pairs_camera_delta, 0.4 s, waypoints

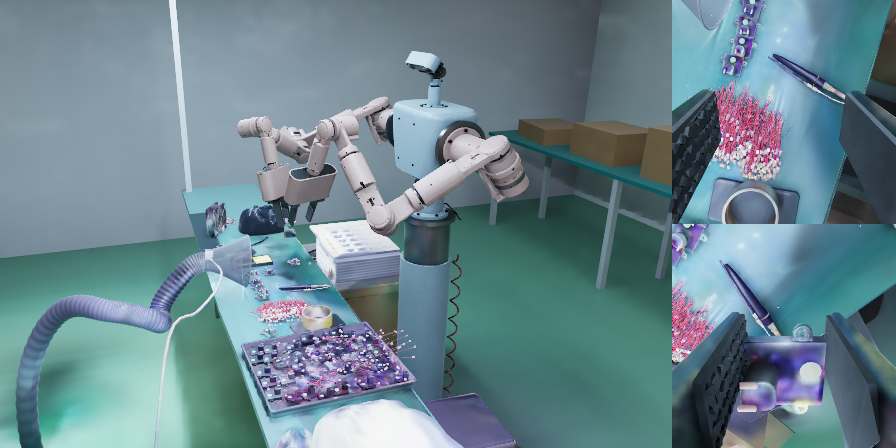R -176 -10 1999, 18 96 22, 44 -27 86, 34. L -109 -16 1803, -25 73 64, 81 -21 55, 55. Camera 891, 0 -94 -34

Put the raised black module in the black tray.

R: position x=+24 y=+14 z=-110 rotation rx=-2.1 ry=+21.6 rz=+3.3 grip=-34 | L: position x=+2 y=+3 z=+3 rotation rx=+0.1 ry=+0.5 rz=+0.2 grip=+1
